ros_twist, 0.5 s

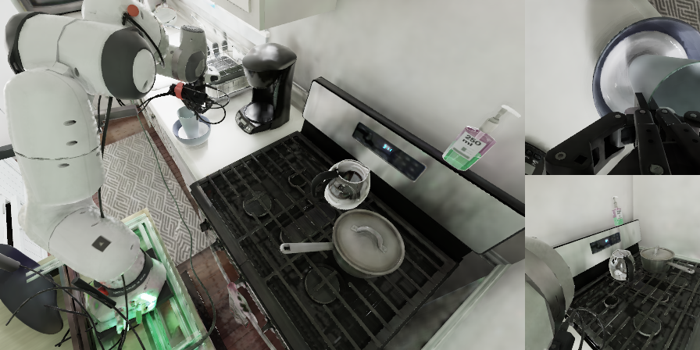R 429 459 134, -13 10 -99, -63 76 16, 4. Camera 173 -386 793, 36 51 -78, 82 -57 0

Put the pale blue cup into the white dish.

twist: {linear: {x: -0.001, y: 0.000, z: -0.008}, angular: {x: 0.00, y: 0.00, z: -0.01}}
gripper: {position: 0.000}
